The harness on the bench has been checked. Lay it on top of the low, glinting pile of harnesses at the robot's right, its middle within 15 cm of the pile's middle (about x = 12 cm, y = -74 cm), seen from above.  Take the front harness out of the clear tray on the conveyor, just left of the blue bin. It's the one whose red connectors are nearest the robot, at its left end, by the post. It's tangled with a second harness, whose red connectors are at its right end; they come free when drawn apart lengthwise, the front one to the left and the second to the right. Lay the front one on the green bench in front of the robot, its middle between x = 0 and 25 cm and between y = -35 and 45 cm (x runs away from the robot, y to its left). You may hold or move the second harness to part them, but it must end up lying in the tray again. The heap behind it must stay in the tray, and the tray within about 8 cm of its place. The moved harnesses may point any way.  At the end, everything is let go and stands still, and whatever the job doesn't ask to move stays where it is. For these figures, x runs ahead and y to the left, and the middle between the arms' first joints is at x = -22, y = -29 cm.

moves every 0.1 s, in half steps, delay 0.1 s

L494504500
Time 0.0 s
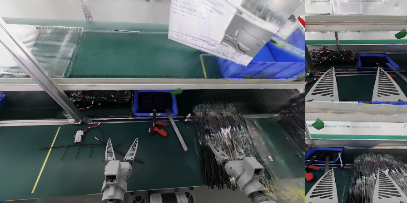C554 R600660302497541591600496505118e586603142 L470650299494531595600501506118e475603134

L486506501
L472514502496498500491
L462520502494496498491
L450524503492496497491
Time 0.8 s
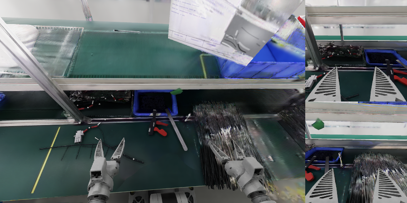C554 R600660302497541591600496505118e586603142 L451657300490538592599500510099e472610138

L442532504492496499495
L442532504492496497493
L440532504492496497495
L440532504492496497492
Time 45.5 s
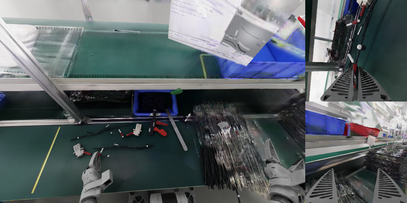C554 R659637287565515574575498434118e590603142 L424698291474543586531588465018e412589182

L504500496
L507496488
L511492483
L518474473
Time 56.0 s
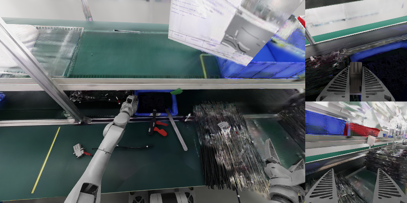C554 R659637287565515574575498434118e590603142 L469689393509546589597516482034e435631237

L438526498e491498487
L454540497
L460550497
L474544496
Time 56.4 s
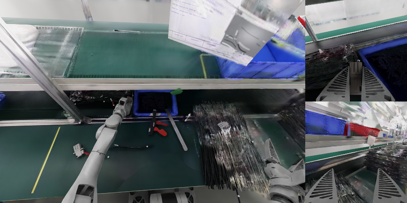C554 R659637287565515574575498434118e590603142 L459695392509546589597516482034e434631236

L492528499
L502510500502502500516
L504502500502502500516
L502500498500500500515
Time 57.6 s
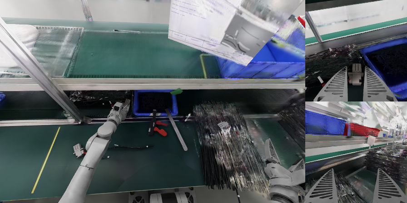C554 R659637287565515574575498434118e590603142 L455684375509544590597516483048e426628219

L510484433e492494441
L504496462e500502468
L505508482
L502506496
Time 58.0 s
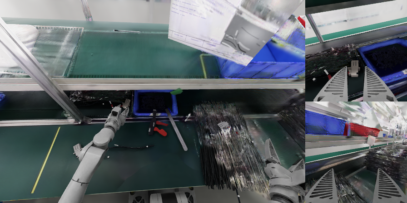C554 R659637287565515574575498434118e590603142 L456682366509545589597516482048e424627210

hold
hold
hold
hold
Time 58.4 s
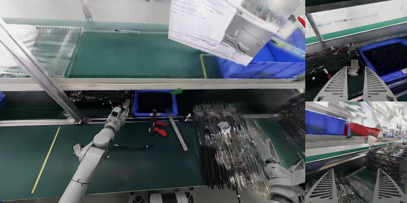C554 R659637287565515574575498434118e590603142 L456682366509545589597516482048e425627210

hold
hold
hold
hold
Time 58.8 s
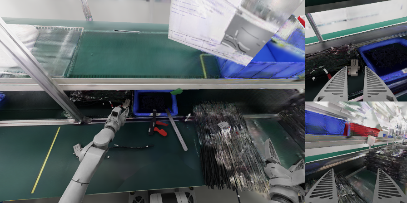C554 R659637287565515574575498434118e590603142 L456682366509545589597516482048e425627210

hold
hold
hold
hold
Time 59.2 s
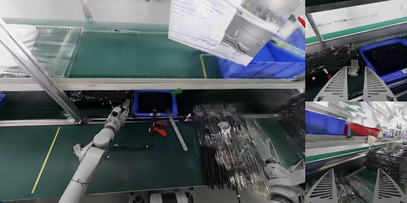C554 R659637287565515574575498434118e590603142 L456682366509545589597516482048e425627210

done
